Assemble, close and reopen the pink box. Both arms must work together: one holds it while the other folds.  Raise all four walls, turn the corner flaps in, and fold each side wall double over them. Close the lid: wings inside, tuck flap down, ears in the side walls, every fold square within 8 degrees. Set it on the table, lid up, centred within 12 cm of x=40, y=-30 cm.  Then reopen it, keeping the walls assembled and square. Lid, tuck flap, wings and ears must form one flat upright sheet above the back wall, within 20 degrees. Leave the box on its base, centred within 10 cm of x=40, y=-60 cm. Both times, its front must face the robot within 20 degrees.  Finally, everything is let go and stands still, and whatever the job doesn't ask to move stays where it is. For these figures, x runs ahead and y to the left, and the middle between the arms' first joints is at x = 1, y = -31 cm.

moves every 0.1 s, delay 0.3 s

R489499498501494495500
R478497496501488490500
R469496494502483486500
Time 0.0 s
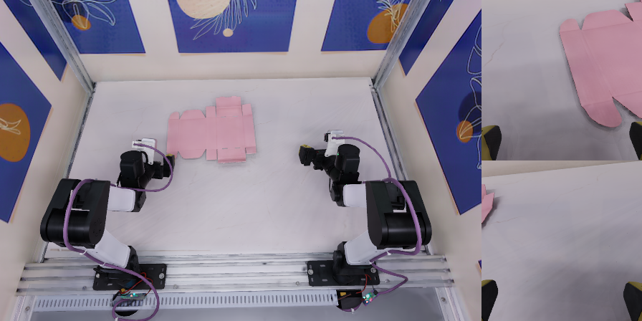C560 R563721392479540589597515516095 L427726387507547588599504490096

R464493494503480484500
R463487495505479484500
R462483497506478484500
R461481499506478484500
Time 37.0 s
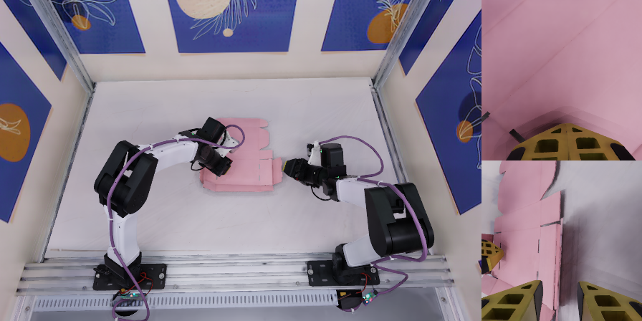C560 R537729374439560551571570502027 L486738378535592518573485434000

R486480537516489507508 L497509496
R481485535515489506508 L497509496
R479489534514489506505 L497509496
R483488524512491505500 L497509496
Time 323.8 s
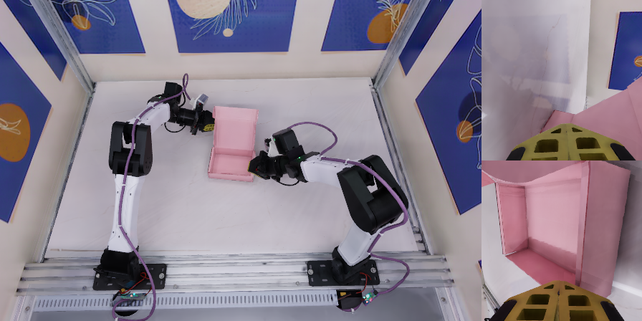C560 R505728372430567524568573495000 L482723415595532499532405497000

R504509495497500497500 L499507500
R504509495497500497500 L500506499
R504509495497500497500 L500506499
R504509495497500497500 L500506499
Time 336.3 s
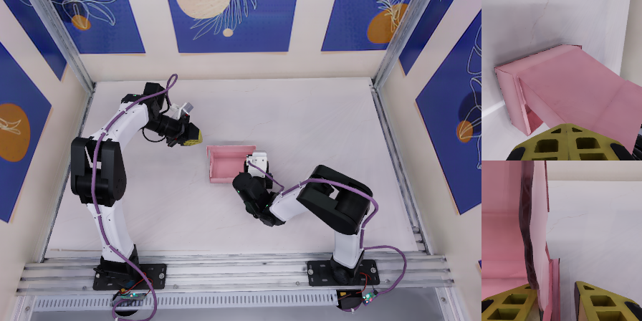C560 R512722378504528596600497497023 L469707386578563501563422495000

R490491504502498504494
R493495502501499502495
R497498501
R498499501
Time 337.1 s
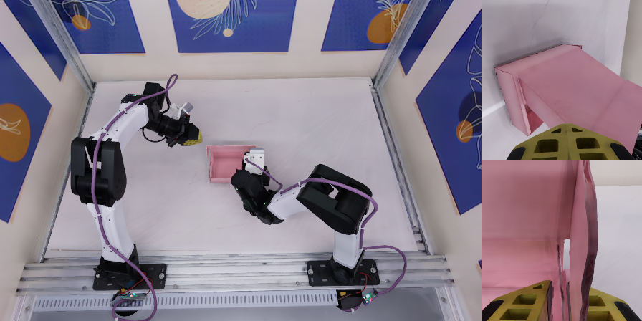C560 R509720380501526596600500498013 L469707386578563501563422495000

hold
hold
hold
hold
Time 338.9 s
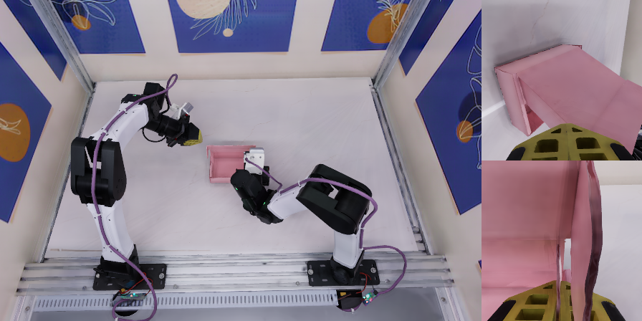C560 R509719381502529596600500498001 L469707386578563501563422495000

R508502500469500497500
R509504498468499497500
R509503498468500498500
R509506497468500497500
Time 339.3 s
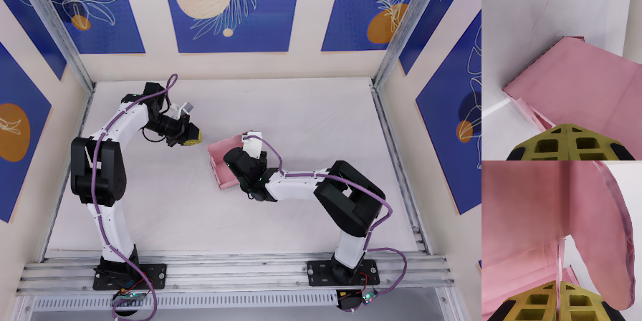C560 R507715386501548588600503497001 L469706386578563501563422495000

R509511497467500496500
R510516494466499495500
R511515493466499495500
R511513491467500496500
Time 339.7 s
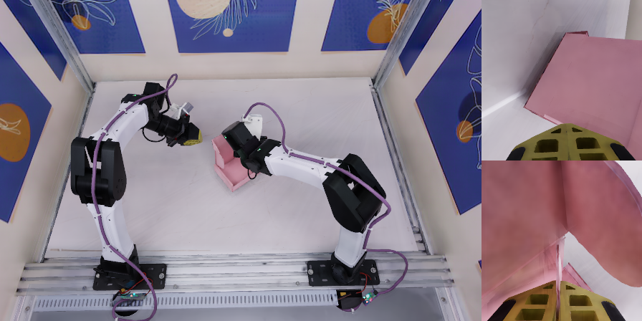C560 R506711391500568574600504497001 L469706386578563501563422495000

R510511490470500496500
R510511487473500496500
R511510485474500496500
R511509486475500496500
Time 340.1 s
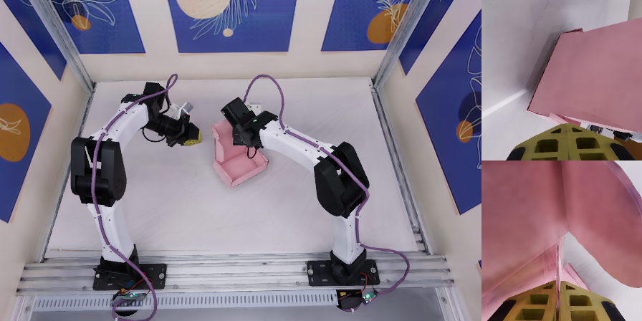C560 R506713396500584554600502496001 L469706386578563501563422495000

R511507488475500496500
R512507486480500496500
R513507481484499496500
R513506478488498495500
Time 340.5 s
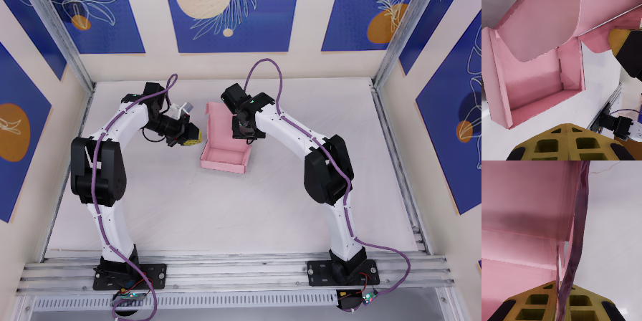C560 R505714398500593537600502495001 L469706386578563501563422495000

R510505480490498495500
R509503484492498496500
R508503485493499496500
R507502487494499497500
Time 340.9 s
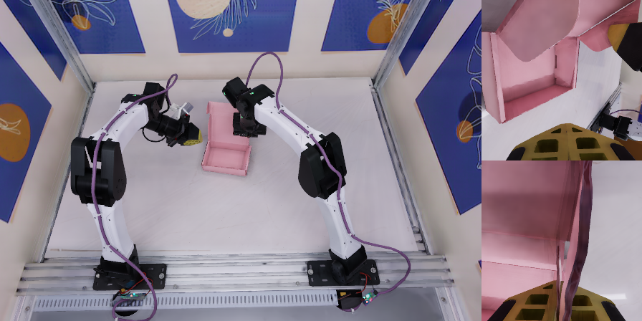C560 R506715398500596529600502494001 L469706386578563501563422495000

R506501491495499497500
R504501494497499498500
R502501497
R501502499
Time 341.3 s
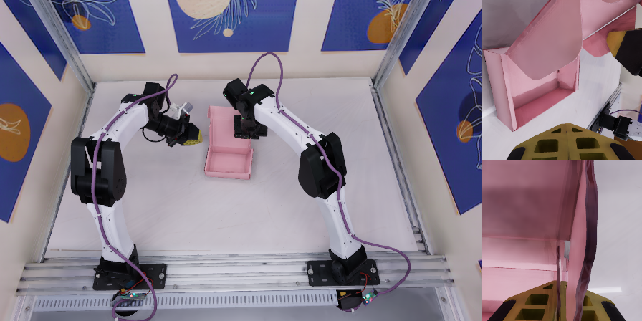C560 R507715396502597525600499495001 L469706386578563501563422495000

hold
hold
hold
hold
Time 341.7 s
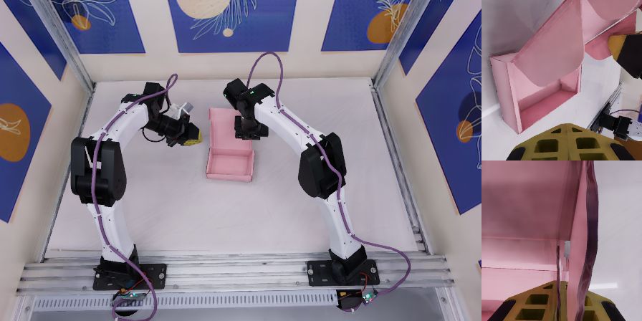C560 R508715394503597523600498496001 L469706386578563501563422495000

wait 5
R500502500500500500524
R500501500500500500524
R500501500500500500515
R500501500
hold
hold
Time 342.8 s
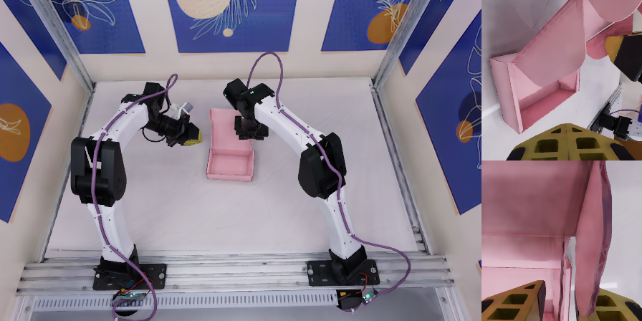C560 R508715394503597523600498496023 L469706386578563501563422495000

R500502486506500500500
R500502472512501500500
R499493468517501501500
R488480477525501506500
R484478492529503509500
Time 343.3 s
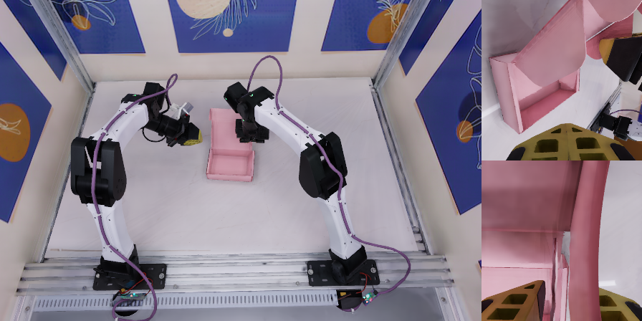C560 R511720391506598520600495496023 L469706386578563501563422495000

R488485498527505509500
R490485507522506508500
R489484509520506508508
R489482508519505508508
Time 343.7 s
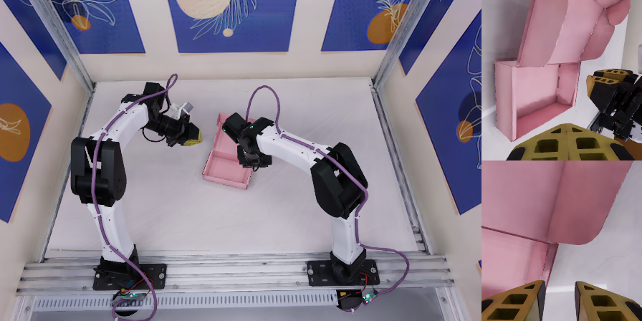C560 R512725375508595529600491500023 L469706386578563501563422495000

R491481504518504507505
R491481503517504507500
R492481504515504507500
R493483504514504506500
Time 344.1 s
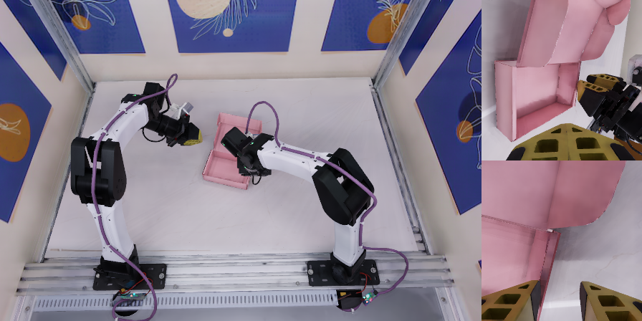C560 R511728373508592539600492498031 L469706386578563501563422495000

R493482504513504506500
R493481504513504506500
R493480504513504506500
R494479506512504506500
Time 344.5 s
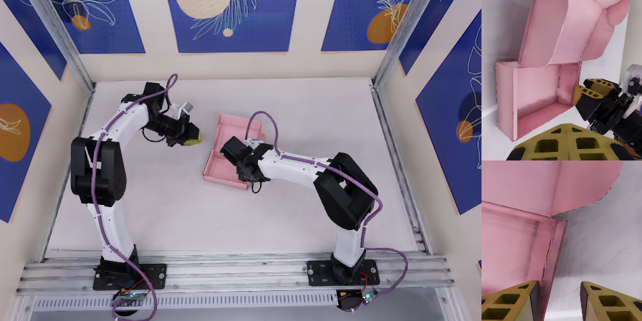C560 R511730370507589545600493498031 L469706386578563501563422495000

R494478508510503506500
R495477509509503506500
R495477509509503506500
R495477509509503506500
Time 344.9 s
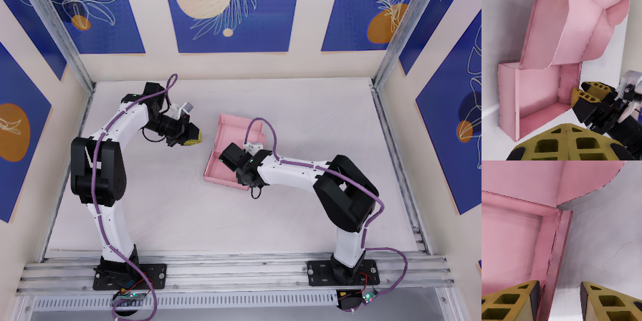C560 R510731369507588548600493497031 L469706386578563501563422495000

R495477509509503506500
R495480508508503506500
R496488505505502504500
R498496502
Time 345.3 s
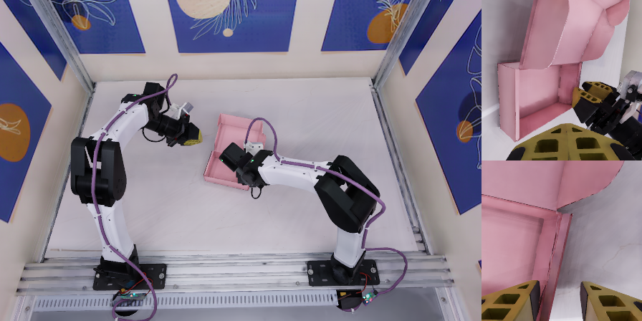C560 R510729369506587550600495496031 L469706386578563501563422495000

hold
hold
hold
hold
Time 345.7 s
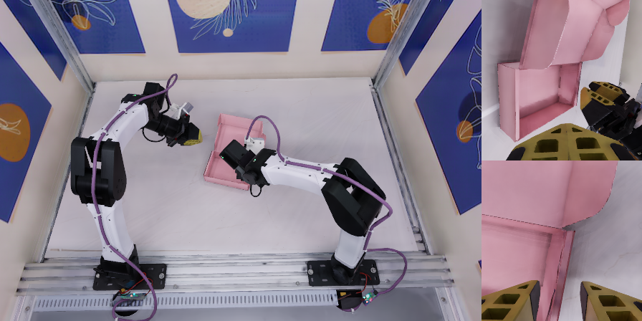C560 R509725371504584555600500494031 L469706386578563501563422495000

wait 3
R498501496501504499500
R495502492502509499500
R494502489502513499500
R496503489502516498500
R500503494500513497500
R505503498499510496500
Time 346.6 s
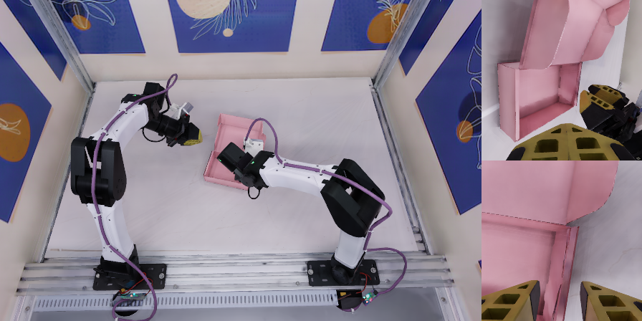C560 R507724370504582557600502491031 L469706386578563501563422495000

R509510505499506496500
R509517511499504495500
R509523514498502495500
R508525515498502495500
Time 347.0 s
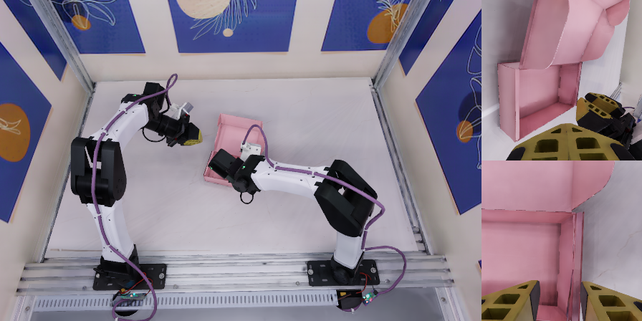C560 R505724367508581558598504481031 L469706386578563501563422495000

R507522515499501497500
R506518510499500497500
R505517508498499496500
R505517508498499496500
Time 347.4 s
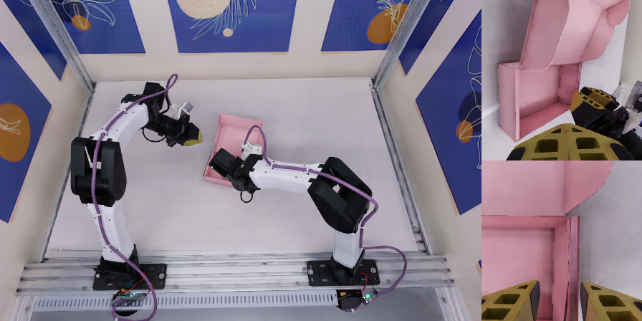C560 R506728370511581557597502478031 L469706386578563501563422495000

R506519508498499496500
R506519509498499496500
R507519508497499496500
R506519507497499496500
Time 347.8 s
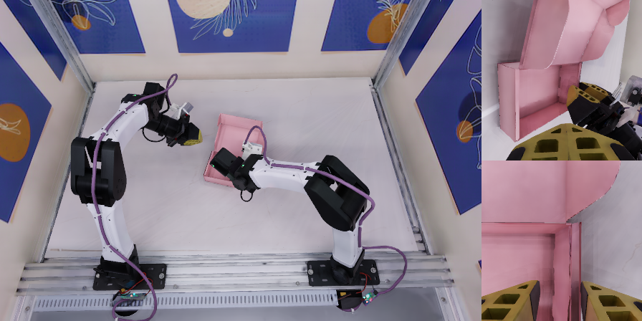C560 R506730372511581558597503477031 L469706386578563501563422495000

R506516505497499496500
R505515503497499496500
R505514502497499496500
R506514501497499496500
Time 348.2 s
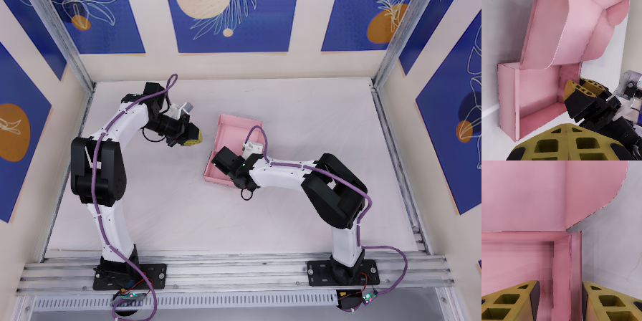C560 R507732374511581558597503477031 L469706386578563501563422495000

R506513501497499496500
R506513501496499496500
R505511501497499496500
R503507500498499498500
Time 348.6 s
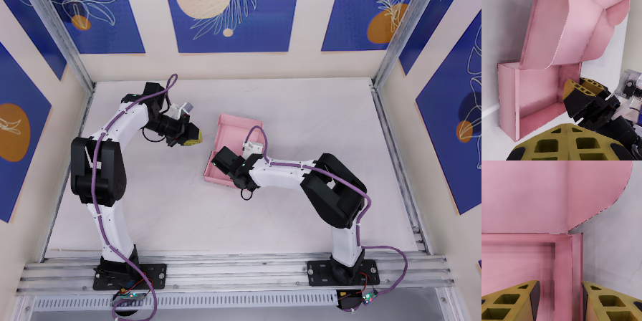C560 R507733374511580558597503477031 L469706386578563501563422495000

R500502499
hold
hold
R499500499499500500495
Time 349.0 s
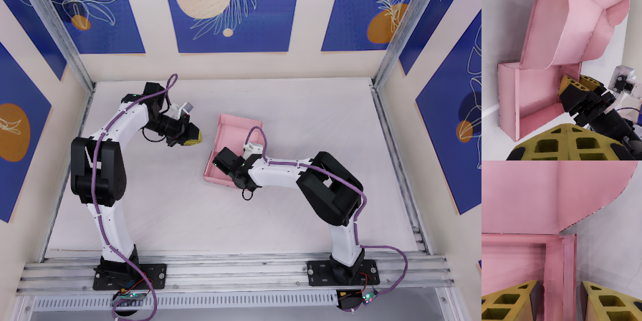C560 R508736375514581557598499478031 L469706386578563501563422495000

R499500499499500500495
R499500499499501500494
R499500499499501500494
R500500499500501501494
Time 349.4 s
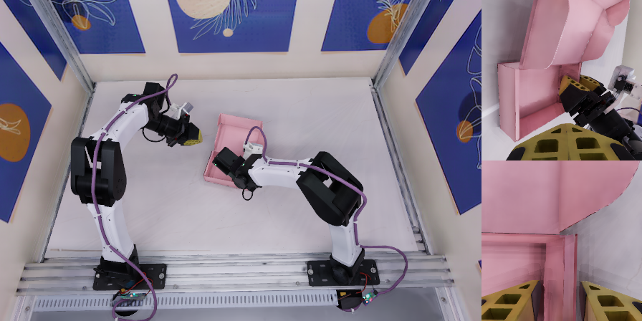C560 R508736375514581557598499478029 L469706386578563501563422495000

R501500499500501502494
R502500499500501503494
R503500499501501504494
R503499499501501504494
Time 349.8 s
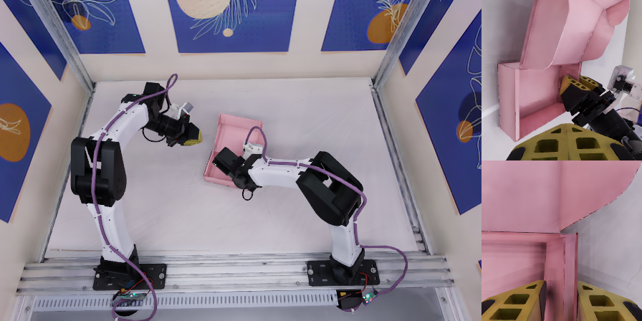C560 R508736374513582556598499478020 L469706386578563501563422495000

R501496501502501504494
R498492503503501504500
R498491503503501504500
R498491503503501504500
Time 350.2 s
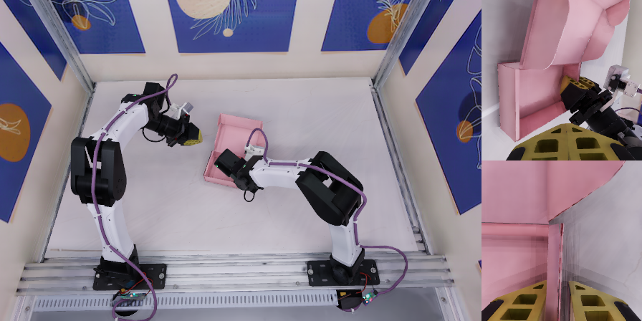C560 R509738373514583555598498478012 L469706386578563501563422495000

R499492503503501503500
R498492503502501503500
R498494502
R499497501
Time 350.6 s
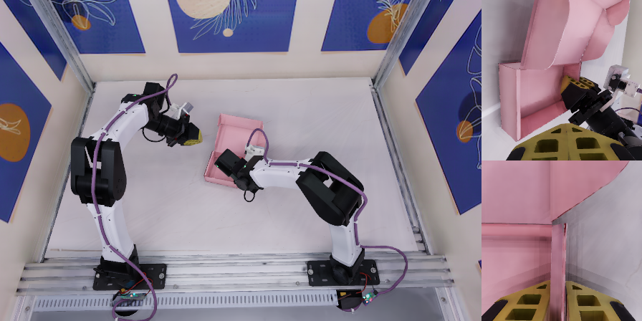C560 R509738373513582555598500478009 L469706386578563501563422495000

hold
hold
hold
R500499500500500500495
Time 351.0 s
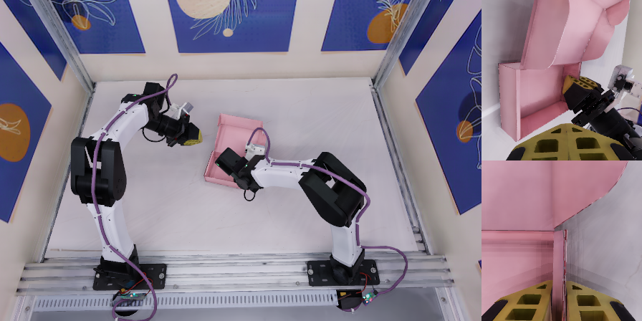C560 R509736374511582556597502478009 L469706386578563501563422495000

R500499500500500500495
R500499500500500500494
R500499500500500500495
R500499500500500500495
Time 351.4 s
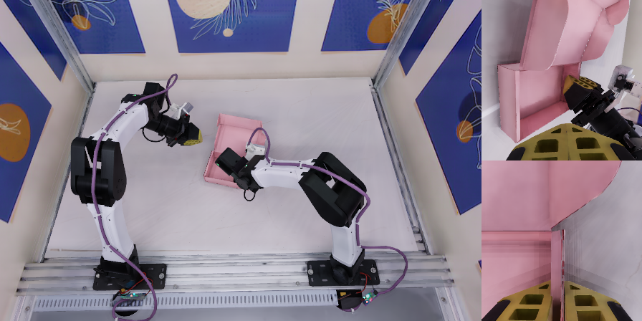C560 R509736374511582556597502477006 L469707386578563501563422495000

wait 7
R502500502500497500495 L503505496504498507507
R504500504500495500495 L505510492508495514507
R506501506500493500495 L506513489512493520509
R506502507500491499495 L509507489517492522506
R506503509500488499495 L507502496521491523507
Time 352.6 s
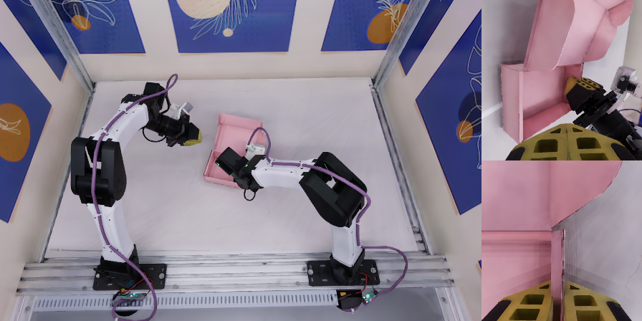C560 R509736374511582556597503478005 L469708386576565502565424496002

R507503511501485499495 L504504500522489523500
R507502514501483500495 L502507501521488524506
R506501515501481500495 L501508501521487524500
R499500511502484500495 L500505502522487524507
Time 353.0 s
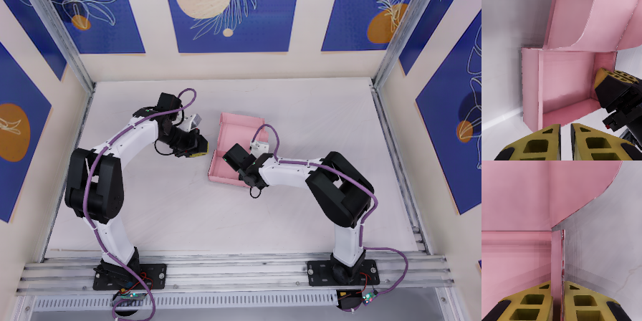C560 R513736376508582556599503483005 L473714379560579511580440492011

R494500506502488500495 L498503503523486524505
R491500503502491501495 L495497508519488517500
R492501501501494501495 L494496508519488515505
R493501501501495501495 L494495508518489514505
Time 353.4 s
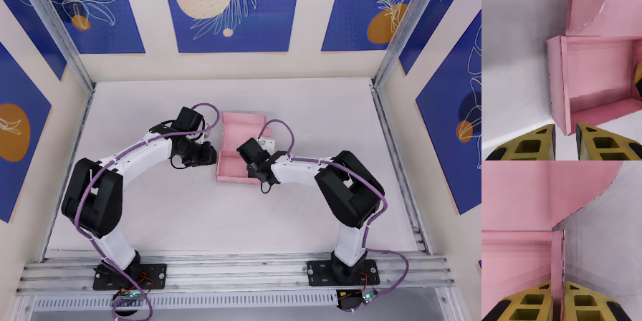C560 R517736380502583556600502494005 L476720374538589525592463490019

R494501500501496500495 L494496505517490514500
R496501501501497500495 L497492504514493509500
R497501500 L495493505514492508505
R498502500 L494495505513492509505
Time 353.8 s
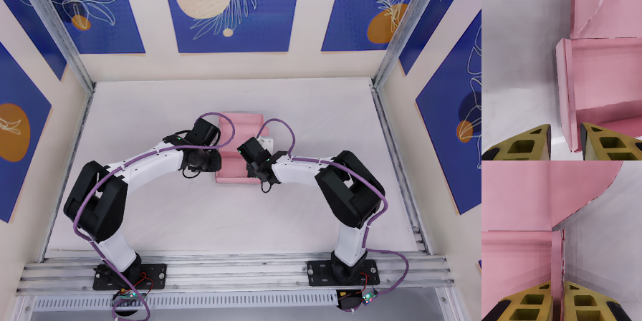C560 R516736381499583556600503498005 L477723373521591537598480493024

R499502499 L496497502513493510500
R499502499 L498498501513493510500
R499502499 L496501502512493510500
R499501499 L493502503509493507500
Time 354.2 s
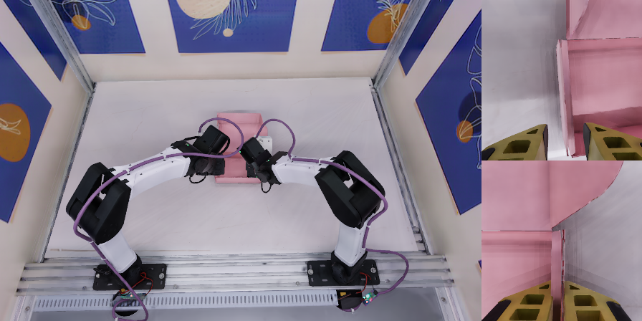C560 R515736381498582557600503500005 L478723372511589544599490495028

L492502504507494505500
L492501505506495504500
L493500504506497503500
L494501503505497503500
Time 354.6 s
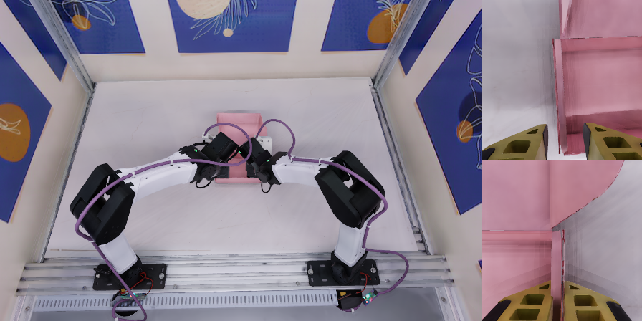C560 R515736381497582557600503500005 L479723371504586550600497497028

L495501503505498502500
L496499502504498501500
L498498502503499501500
L500496502
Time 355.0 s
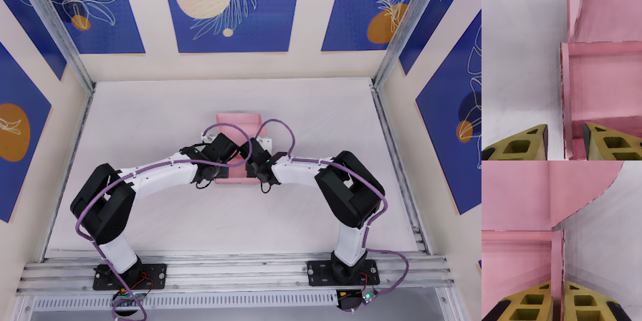C560 R515736381497582557600503501005 L478723372501585552600499499028

L501497501
L501498501
L500498500
hold
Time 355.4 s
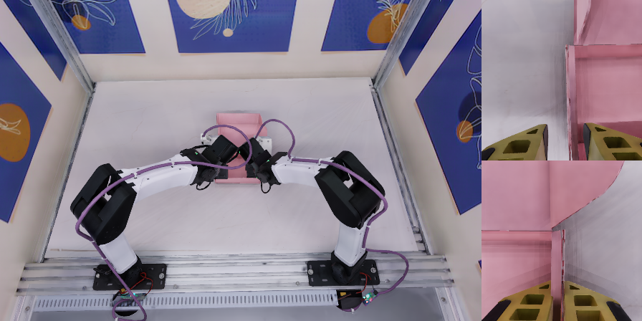C560 R515736381497582557600503501005 L477723373499584554600501501028

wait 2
R501501500500500500520
R501501500500500500520
R501501500500500500515
hold
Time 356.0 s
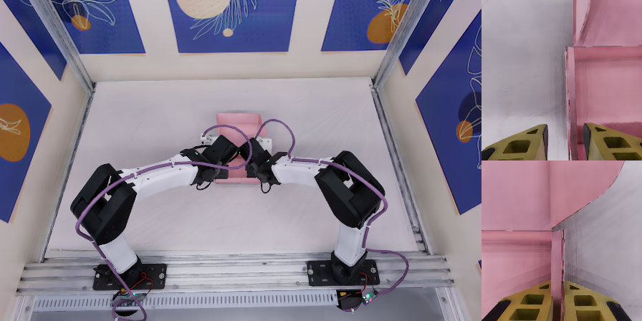C560 R515736381497582557600503501007 L477723373499584555600501501028

hold
hold
hold
hold
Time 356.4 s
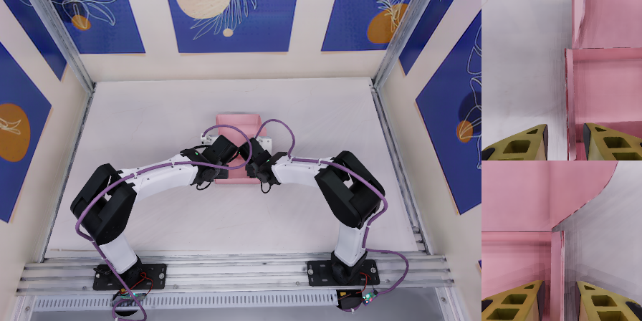C560 R515736381497582557600503501024 L477723373499584555600501501028

R500491493496500505500
R500481487493499511500
R500471481490498516500
R501463477488498518500
R504474480490499513500
R504491483491499507500
R510493496491496508500
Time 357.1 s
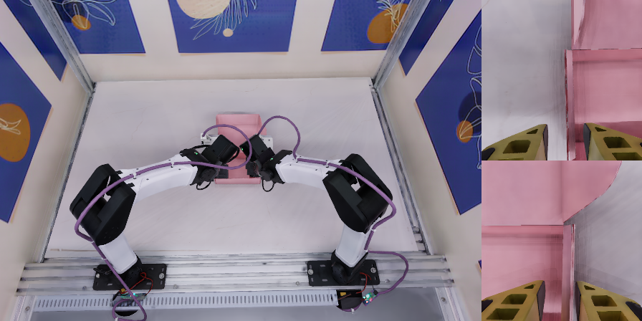C560 R513730379488583554599513503024 L477723373500584555600500501028

R519487508491492511500
R525477517492489515506
R521468520494485518506
R506465525496481521506 L501508504
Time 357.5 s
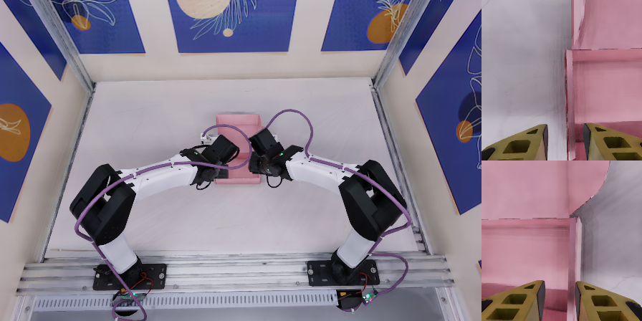C560 R515726377478585547597524502024 L477723373500584555600500501028

R497466529497478522500 L502515509
R491478521497481518500 L503516509500500499500
R491490514494481515500 L504520512
R493493508493483514500 L502524513
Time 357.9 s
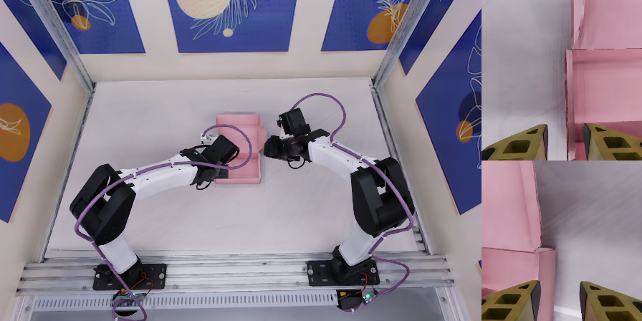C560 R525720387462583541592539506031 L477723373500584555600500501028

R494490511495485514500 L502525513
R497488511496488513500 L501523512499501500500
R496490505496490510500 L501519510
R494492499497491507500 L501519510
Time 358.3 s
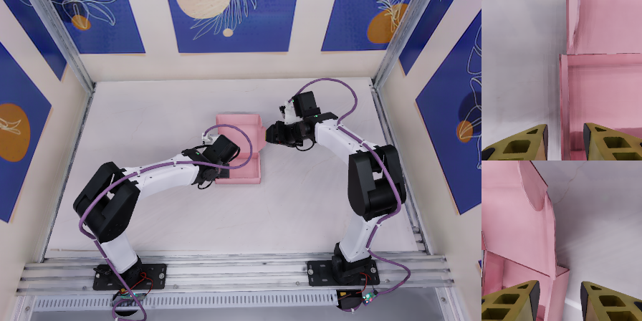C560 R525717396446578532584552516032 L478725375501583555600499501028

R494494495497493505500 L501520510
R496495494498495504500 L501522510
R497495496498496504500 L501522510
R497495497498497503500 L501521510
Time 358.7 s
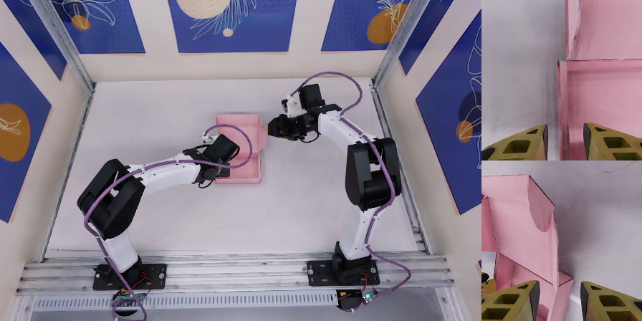C560 R525715399439574527579558520032 L479727377502583555600498500028

R498495498498497503500 L501520510
R499496499499498502500 L501517509
R500497499 L500514508
L500513507
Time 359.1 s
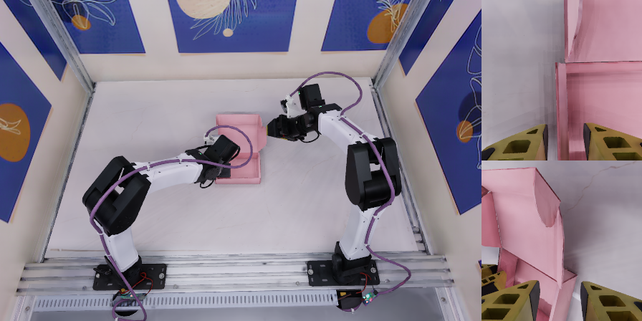C560 R524715398437574525578559521032 L479731378502584555600498500028

L500512506
L500512506
L500513505
L500511504
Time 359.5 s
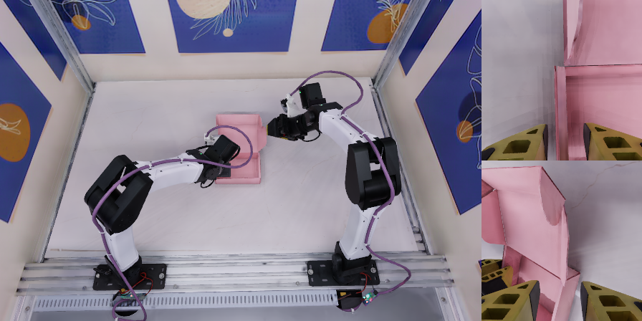C560 R524714398436573523577561521032 L479731379502584555600498500028

L500505503
L501501502
hold
hold
